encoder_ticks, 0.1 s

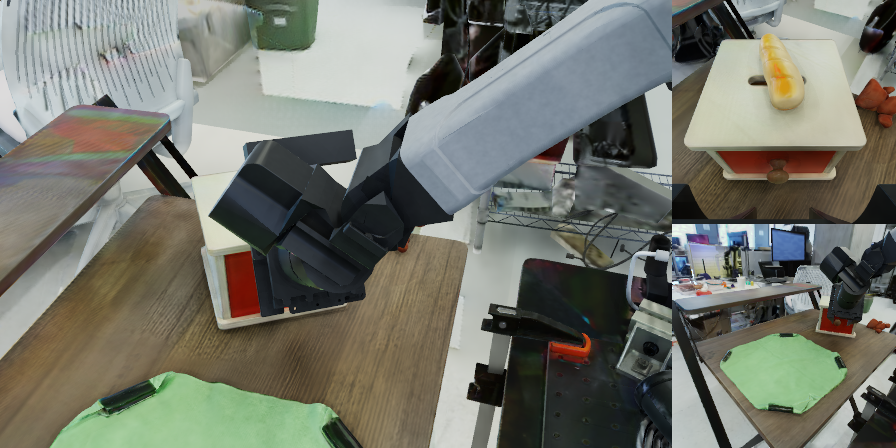R joints 7 118 76 -14 46 47, 473 -40 77, 48 -66 -58, -82 -58 -1, 45. Camera 266 450 531, 27 -78 -57, -95 -33 0
2130,3396,2916,1892,2568,2587,45

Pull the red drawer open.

2097,3458,2958,1929,2542,2539,45
